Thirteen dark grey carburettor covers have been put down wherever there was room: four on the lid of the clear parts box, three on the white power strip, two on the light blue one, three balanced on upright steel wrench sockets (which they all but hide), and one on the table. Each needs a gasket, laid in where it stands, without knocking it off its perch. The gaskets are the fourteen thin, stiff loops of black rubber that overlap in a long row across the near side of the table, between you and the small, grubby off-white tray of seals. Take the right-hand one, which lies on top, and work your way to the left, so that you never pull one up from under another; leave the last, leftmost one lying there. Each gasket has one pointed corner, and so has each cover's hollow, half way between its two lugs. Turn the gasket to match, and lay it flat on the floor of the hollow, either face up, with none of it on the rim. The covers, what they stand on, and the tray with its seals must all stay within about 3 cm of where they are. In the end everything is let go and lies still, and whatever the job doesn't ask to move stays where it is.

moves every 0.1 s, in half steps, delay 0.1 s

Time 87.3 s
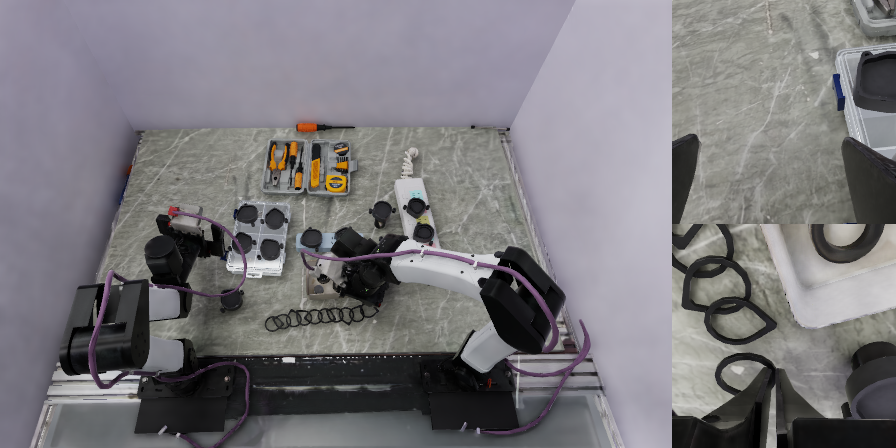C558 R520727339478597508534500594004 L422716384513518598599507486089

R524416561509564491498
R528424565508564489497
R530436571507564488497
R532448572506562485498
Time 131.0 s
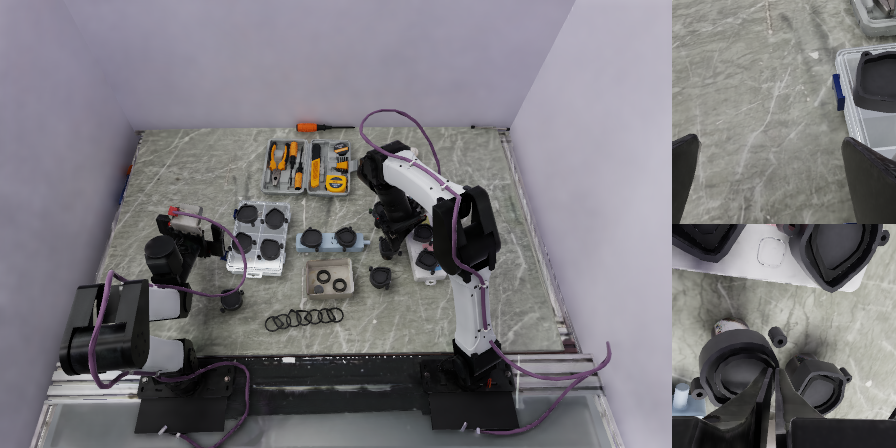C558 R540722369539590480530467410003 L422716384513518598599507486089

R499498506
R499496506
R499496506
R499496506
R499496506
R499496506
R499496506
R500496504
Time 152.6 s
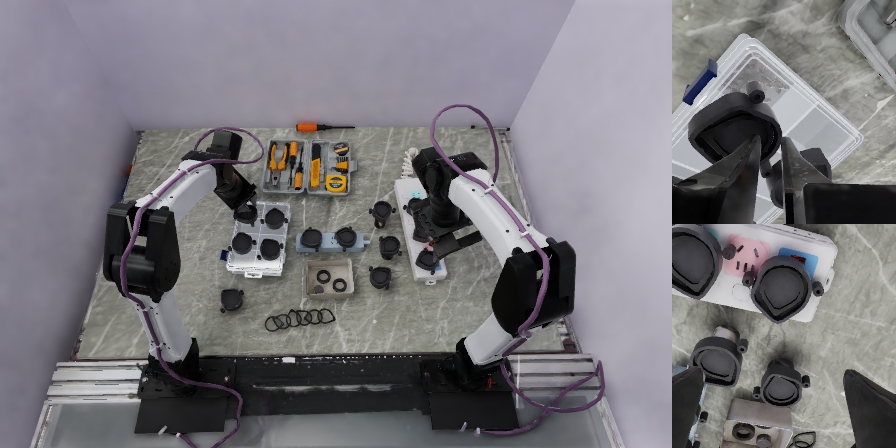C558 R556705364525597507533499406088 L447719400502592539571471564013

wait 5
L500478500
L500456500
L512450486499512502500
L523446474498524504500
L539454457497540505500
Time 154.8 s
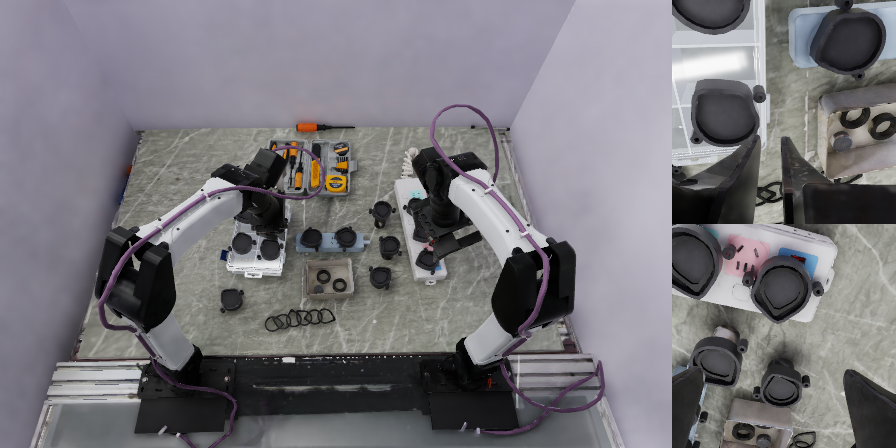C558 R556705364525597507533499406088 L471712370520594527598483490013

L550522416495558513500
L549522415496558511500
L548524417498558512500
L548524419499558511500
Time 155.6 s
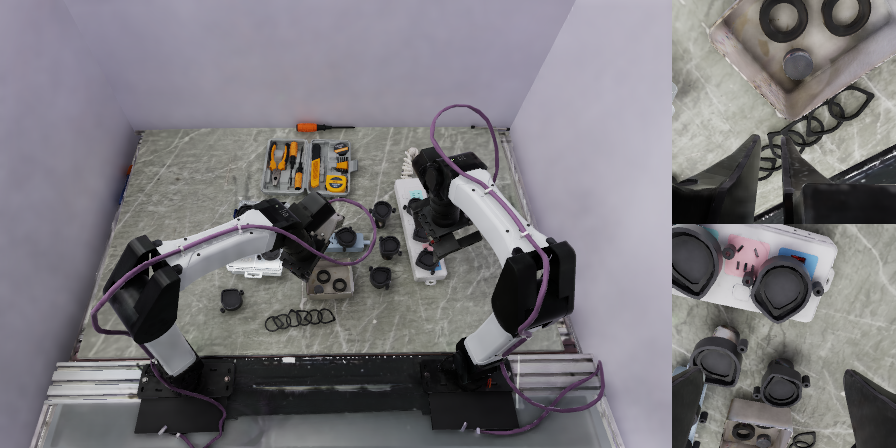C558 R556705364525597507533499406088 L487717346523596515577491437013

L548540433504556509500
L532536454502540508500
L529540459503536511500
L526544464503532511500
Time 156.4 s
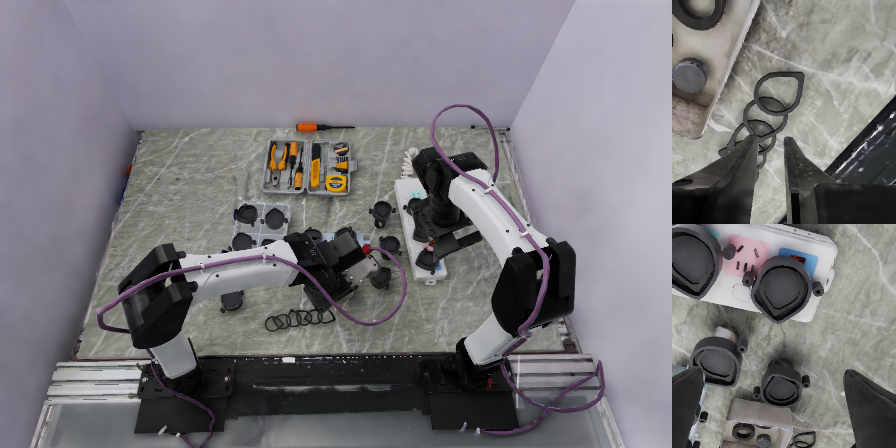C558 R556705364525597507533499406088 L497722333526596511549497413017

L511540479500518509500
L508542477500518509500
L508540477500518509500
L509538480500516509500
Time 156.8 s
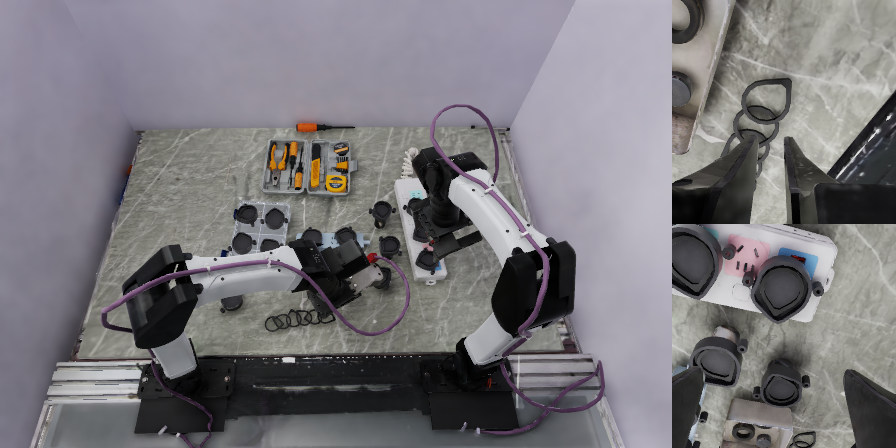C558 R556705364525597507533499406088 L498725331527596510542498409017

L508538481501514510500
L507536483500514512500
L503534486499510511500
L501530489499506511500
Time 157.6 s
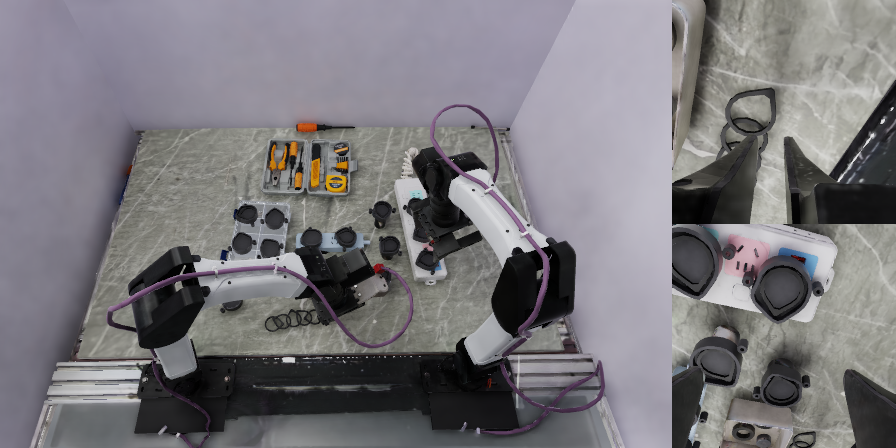C558 R556705364525597507533499406088 L500727329526596509536499407017

L497522494498502508500
L498514495
L499504497
hold
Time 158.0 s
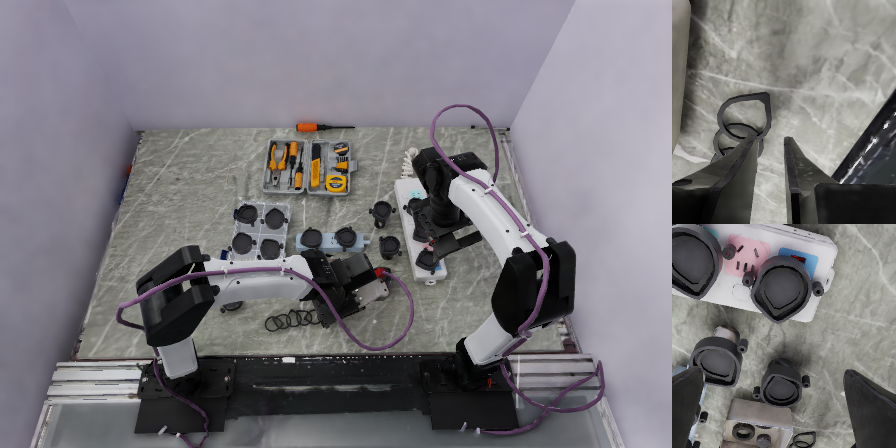C558 R556705364525597507533499406088 L500730328523597508535499406017

hold
hold
L499494502500512500500
L501492503500524500500
L502488505500540500500
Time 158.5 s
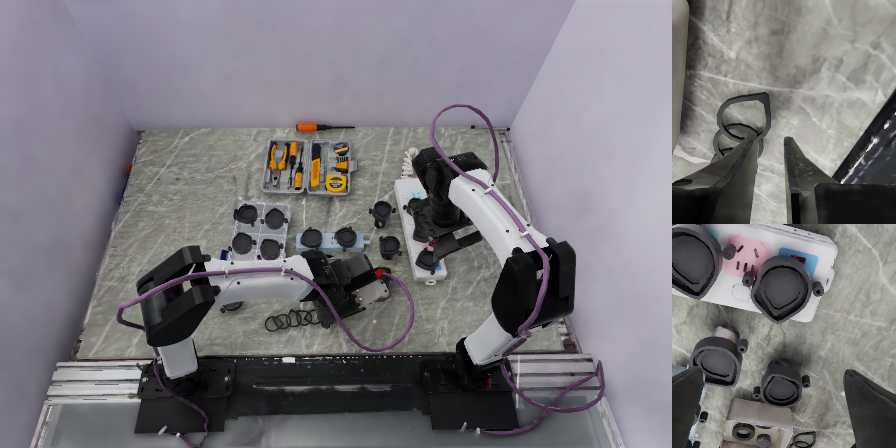C558 R556705364525597507533499406088 L499730328523597508532500405017

L503484506500550500500
L504482505498556499500
L508478507496558498500
L510478510496560498500
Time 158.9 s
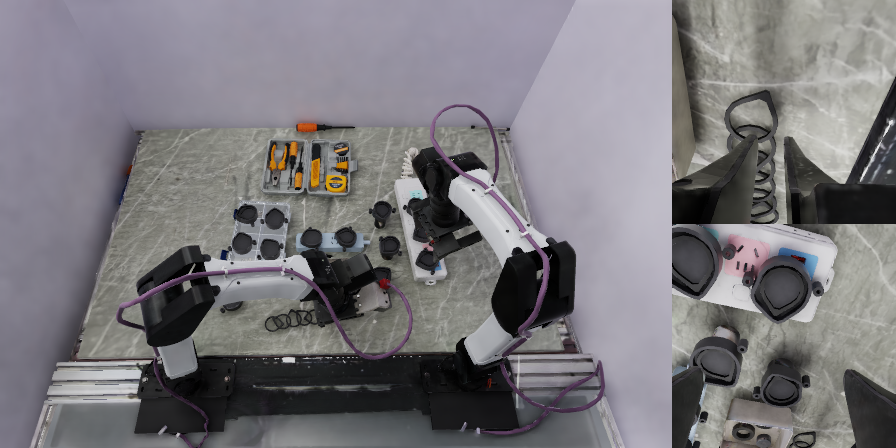C558 R556705364525597507533499406088 L499729328523597504508502400017

L508480514496560498500
L506484515494560499500
L504488514494562499500
L505490512494562499500
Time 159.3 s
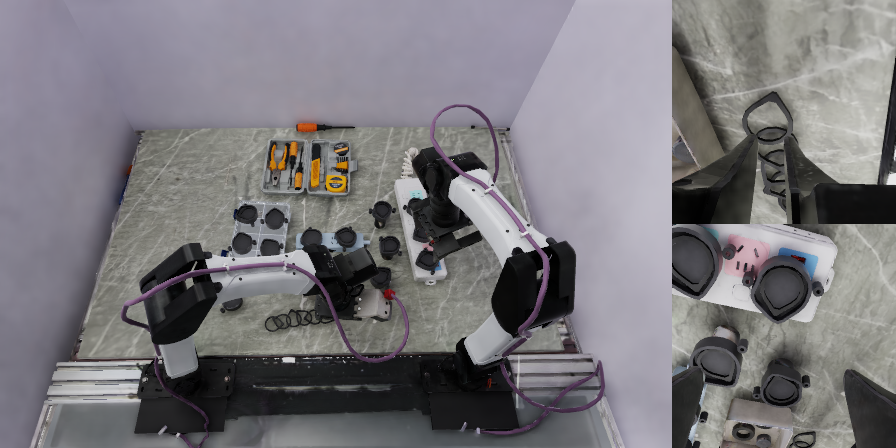C558 R556705364525597507533499406088 L500728331523597497481502402017

L503492511494562499500
L503496506494562499500
L503498506492562498500
L503502504492560498500
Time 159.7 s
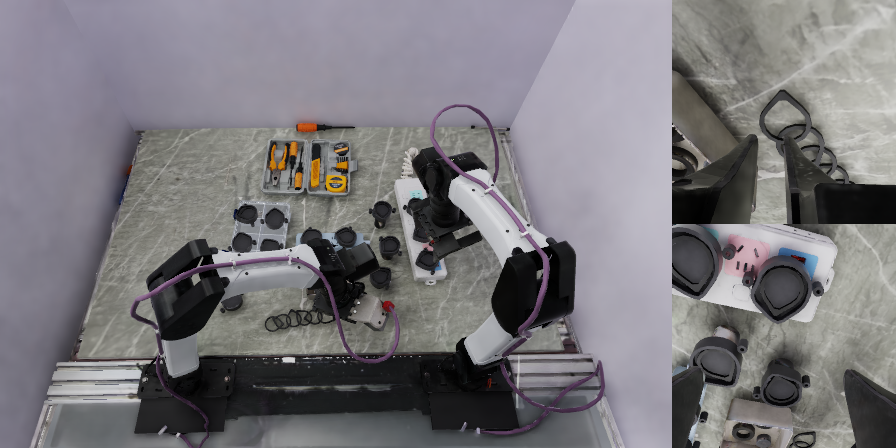C558 R556705364525597507533499406088 L500729333520597491454501411017

L502502501492560498500
L503498499493544496500
L504492497493528496500
L505488498493514496500
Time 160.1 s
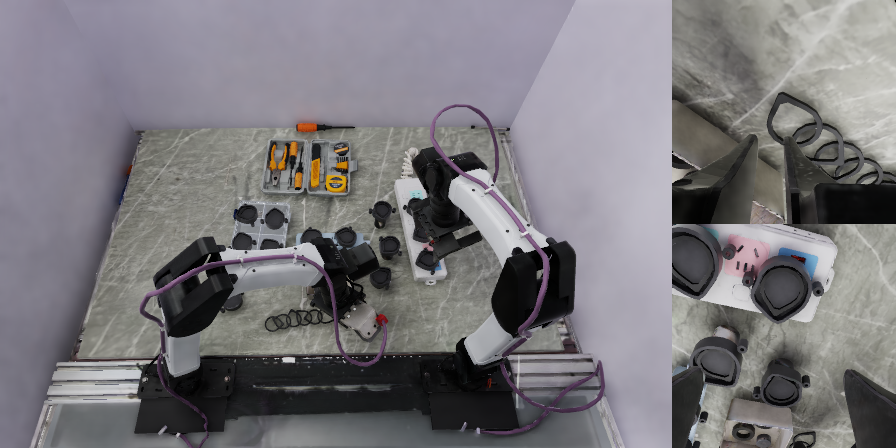C558 R556705364525597507533499406088 L500731333517598486434501425017

L504488497492506498500
L504488497492502498500
L504488497490500497500
L502490496492500498500
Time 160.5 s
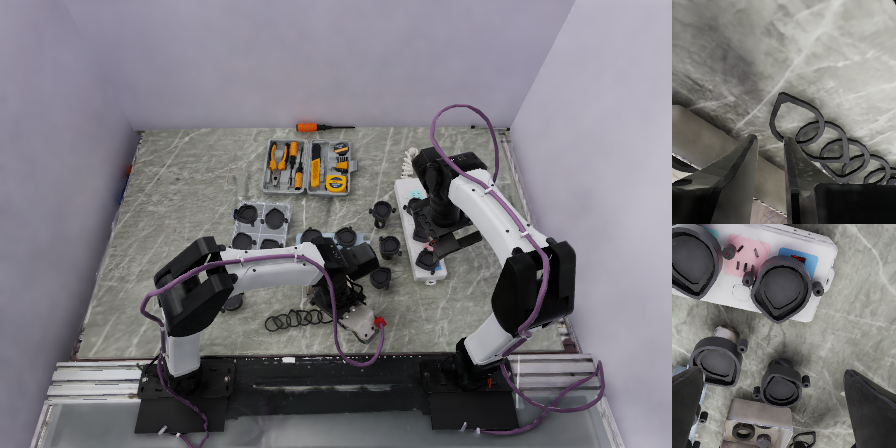C558 R556705364525597507533499406088 L500730333518597485432501427017

L499494497494500499500
L498498495
hold
hold
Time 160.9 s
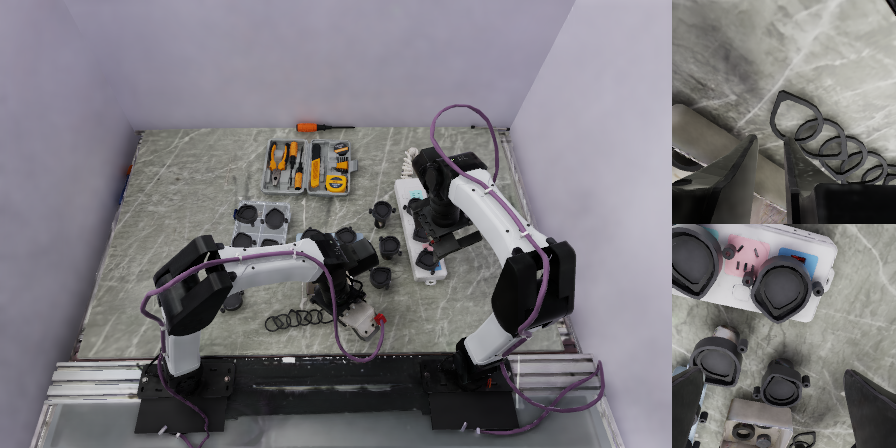C558 R556705364525597507533499406088 L500730333518597482432499427017

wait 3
L500510504
L499518506
L500524509
L498524508
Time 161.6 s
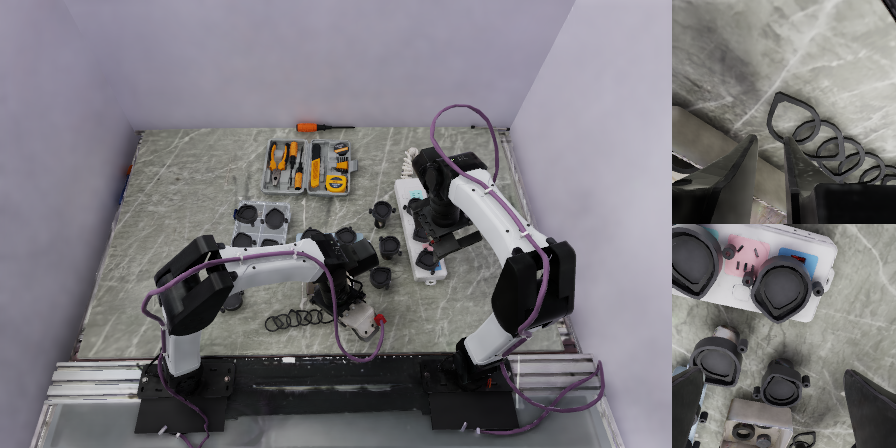C558 R556705364525597507533499406088 L500731333517597481432498427017

L497526505
L496528503
L494528499
L490526497
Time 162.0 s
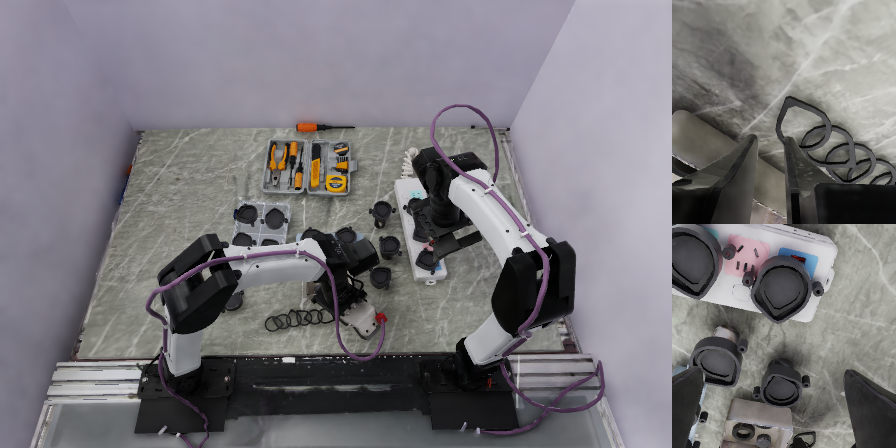C558 R556705364525597507533499406088 L501732334519597482432500427017

L489522496
L489520496
L488520498
L489522496
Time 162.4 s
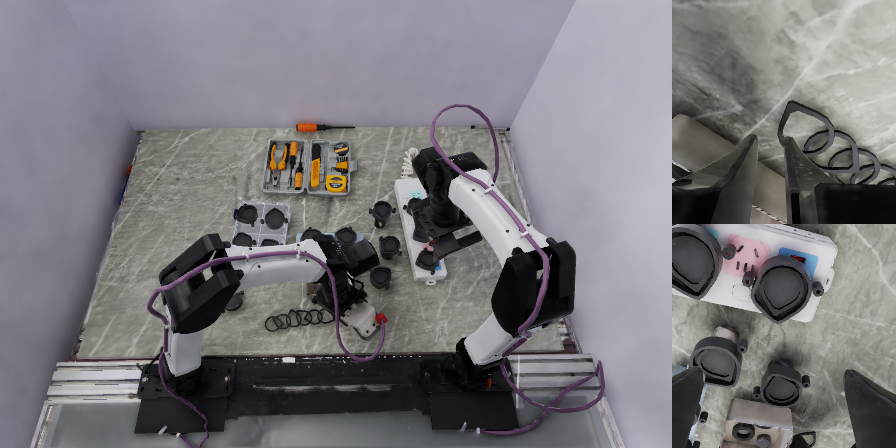C558 R556705364525597507533499406088 L501733334519597482432500427017

L488522498
L496516500
L499510502
L499508502
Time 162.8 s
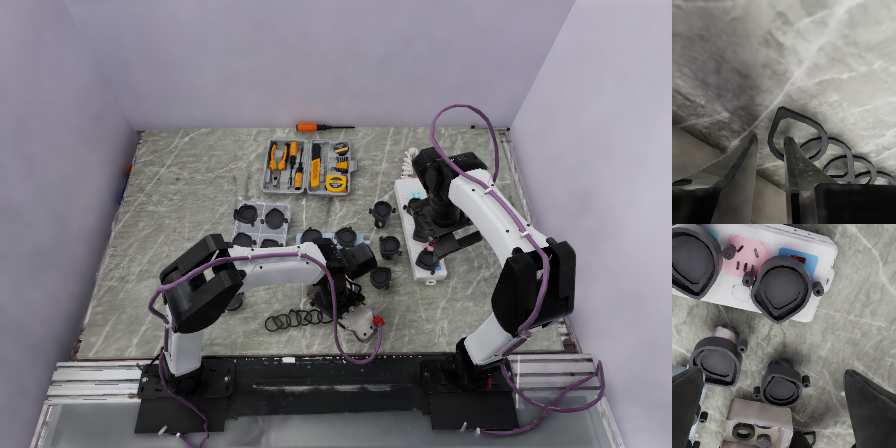C558 R556705364525597507533499406088 L500735333518597482432499427017

L497506501
L496506500
L496506500
L494506499499500502484
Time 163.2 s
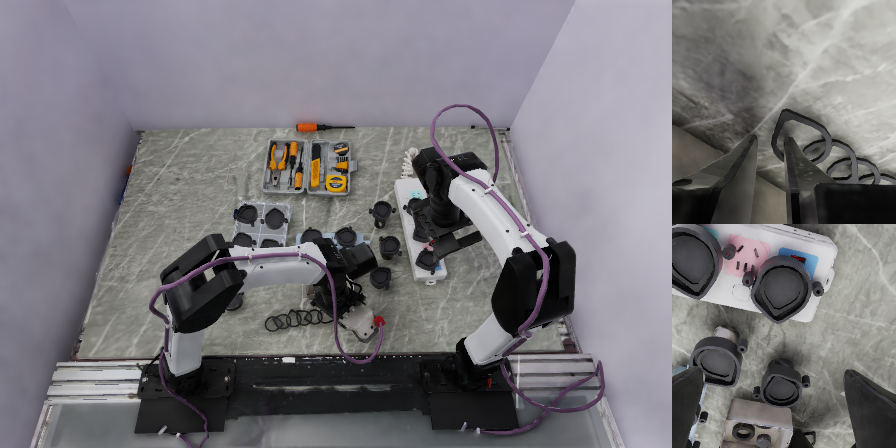C558 R556705364525597507533499406088 L500736333518597482432499427017

L496504500499500502484
L497502501500500500490
hold
hold
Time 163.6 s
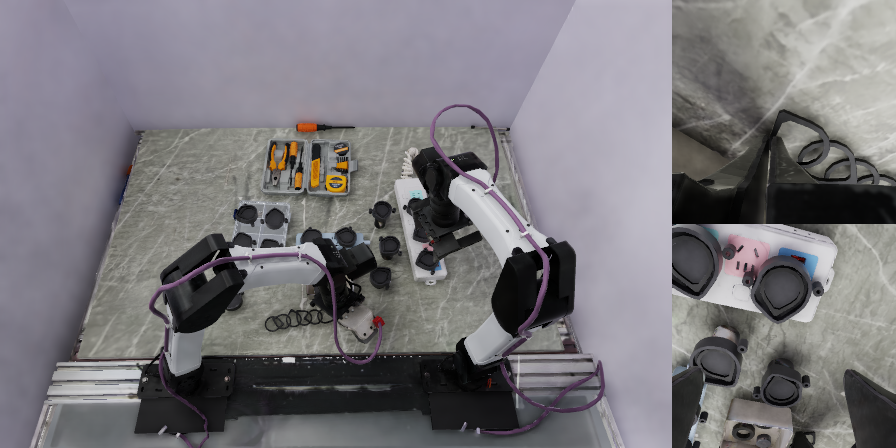C558 R556705364525597507533499406088 L500736333518597481432499427003

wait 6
L497488501
L497474501
L496454503503488499498
L499432506504476497498
L495406513505462496498
L497382526509450491498
L496368541513444489498
L490368547513440489498
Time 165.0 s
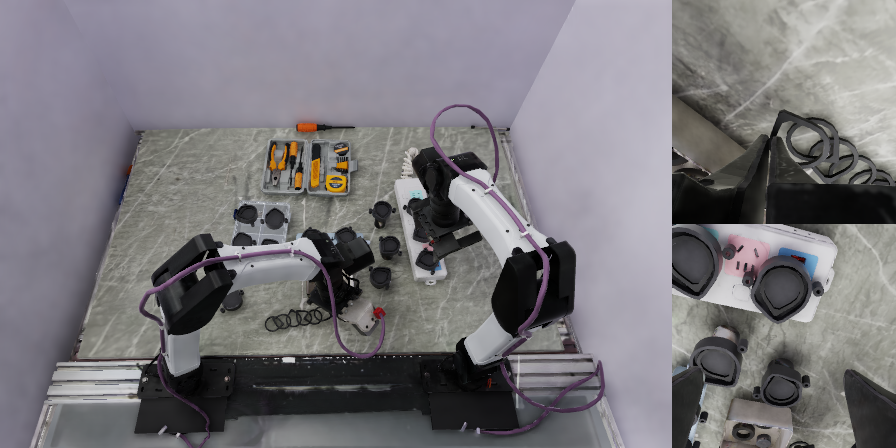C558 R556705364525597507533499406088 L498727335521597485445499416003

L480380553512438491498
L472390555511438492498
L465398561512438495498
L463400564515440494498
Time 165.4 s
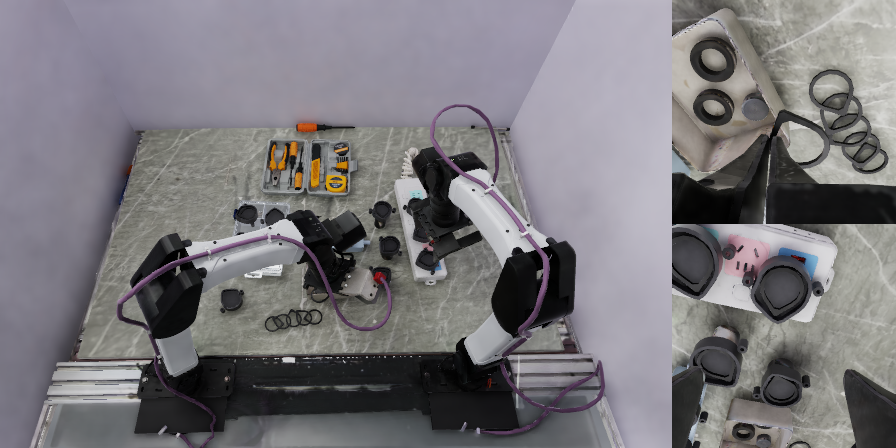C558 R556705364525597507533499406088 L494716343526597495470503405003

L460402569515440494498
L459406571515440492498
L457412575517440493498
L454416575517440493498
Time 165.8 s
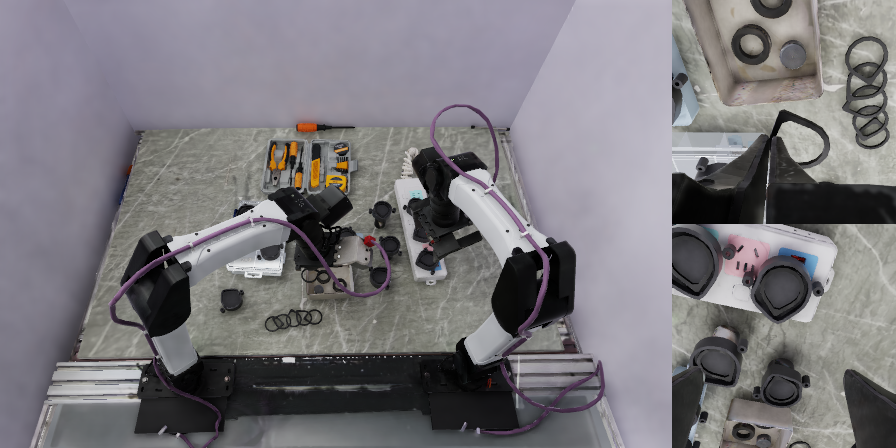C558 R556705364525597507533499406088 L488708353526597505497506400003

L453422577519440494498
L452424581519440494498
L451432582518442496498
L450440584518442496498
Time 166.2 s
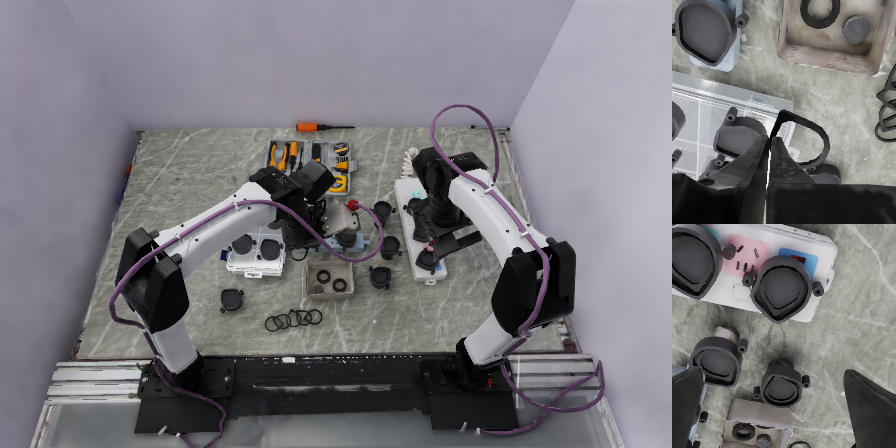C558 R556705364525597507533499406088 L480702364523596517524511403003

L451456585516442500498
L451470585515440501498
L450482587514440503498
L450486587517440502498
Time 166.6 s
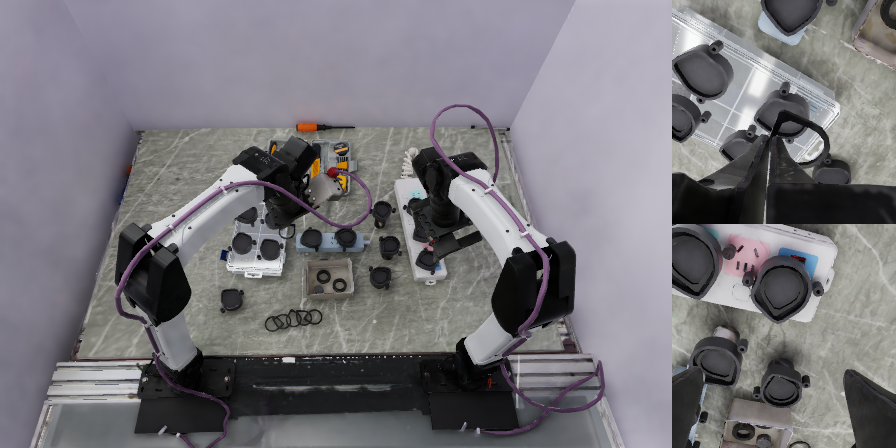C558 R556705364525597507533499406088 L472700376516595526548515413003

L452492588519440503498
L456498590521440503498
L474490572521456500498
L483498566521458500498
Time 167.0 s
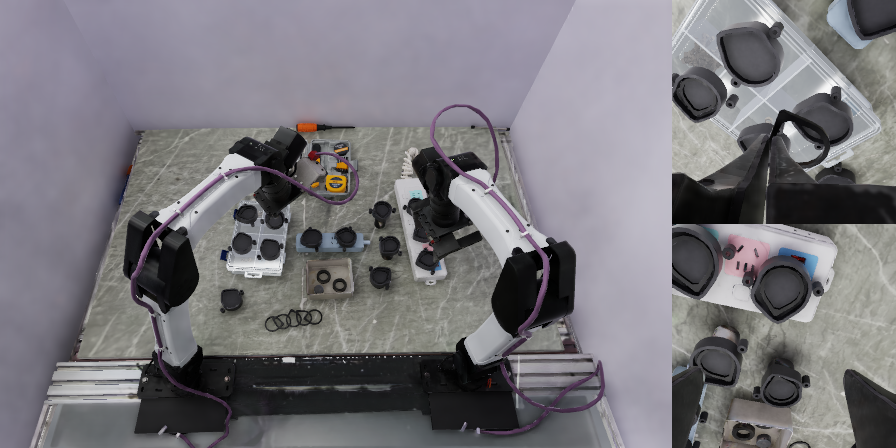C558 R556705364525597507533499406088 L464705385505596529567518428003

L488498560522462498498
L491500559523462499498
L493496551521468500498
L493500542518470501498
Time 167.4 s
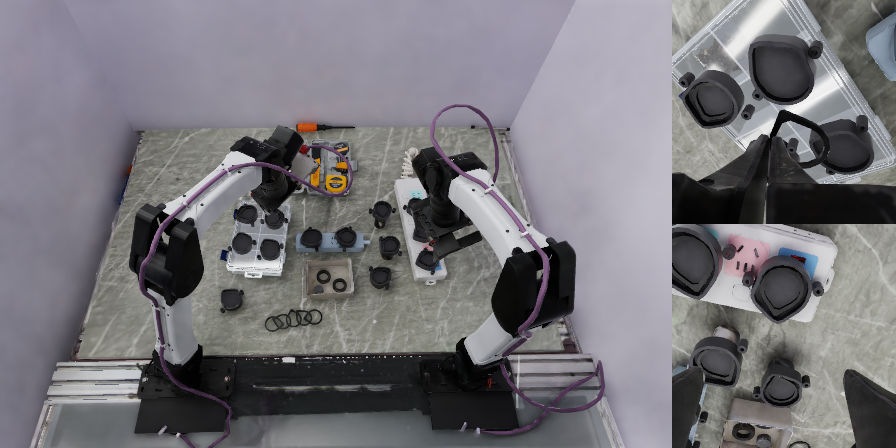C558 R556705364525597507533499406088 L462709390500594533576521439003

L498502533518474501498
L497504530516474500498
L496506528515476501498
L497508523512478502498
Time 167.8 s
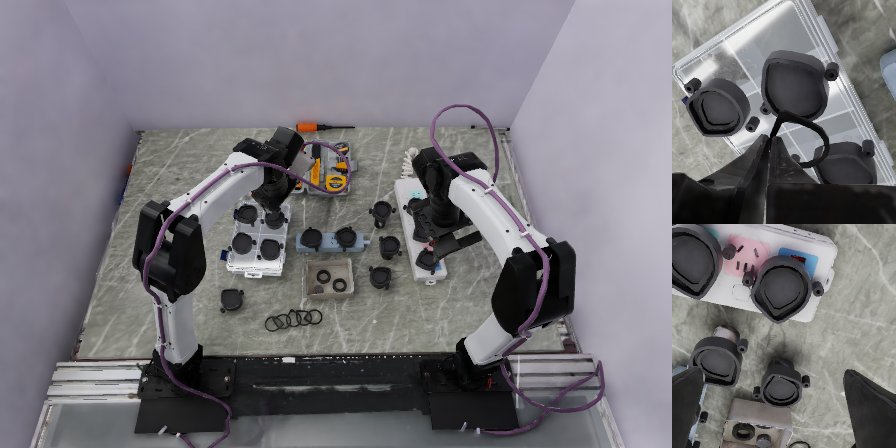C558 R556705364525597507533499406088 L462711392497594535581523446003

L495508522512480502498
L496508520512480502498
L496506520512480502498
L496498520512484502498
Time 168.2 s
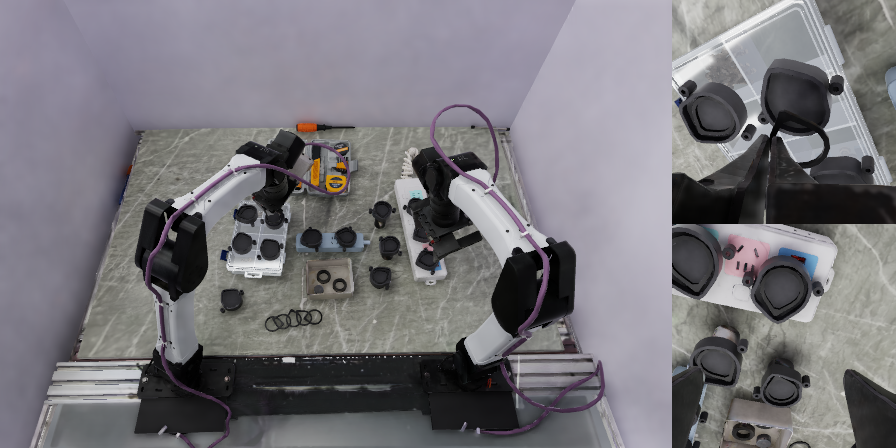C558 R556705364525597507533499406088 L461714392494593536584524451003

L497494519510486503498
L498490517510490503498
L498488517510490503498
L498486517511492501498
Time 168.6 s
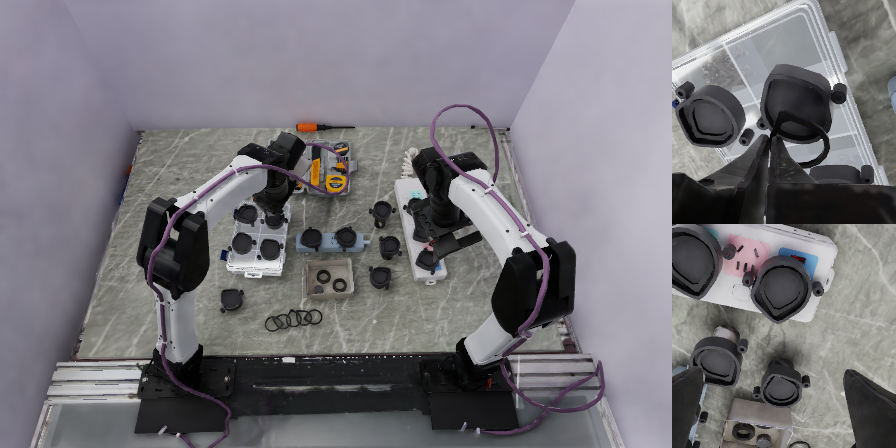C558 R556705364525597507533499406088 L461715393493593536585524453003

L499484518511492501498
L500484516511494501498
L501486514509496500498
L503486511507498499498
